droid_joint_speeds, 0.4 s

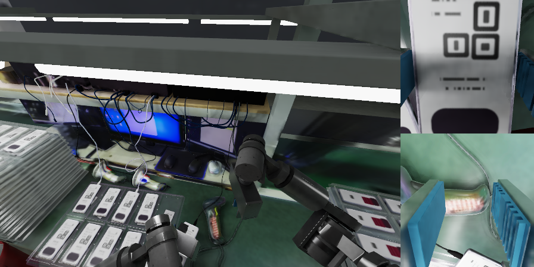R joints 157 -102 35 73 52 -118 -29, 353 -132 187, 1 -2 -100, -99 -13 -1, 30. L joints -97 -108 161 -102 8 113 -44, 273 65 85, 19 -8 -98, -41 -91 0, 62. Torso joints 166. Base. Camera 57 0 741, 80 0 -60, 0 -100 0

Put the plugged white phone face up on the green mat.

[0.00, 0.00, 0.00, 0.00, 0.00, 0.00, 0.00, 0.61, 0.15, -0.02, 0.04, -0.01, 0.22, 0.02, -0.31, 0.33, 0.000, 0.000, 0.000, 0.000]
